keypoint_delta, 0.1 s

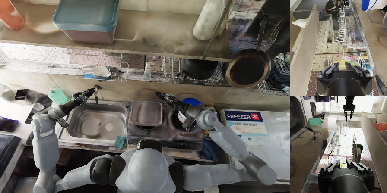R 86 717 473, -80 8 59, -13 -99 -4, 21. L -278 711 490, 73 -3 68, -1 100 5, 20. Camera 1282, 2 85 53, 100 -2 0

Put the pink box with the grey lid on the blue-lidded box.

R520559497502504499505513507 L518558502505494494502502497
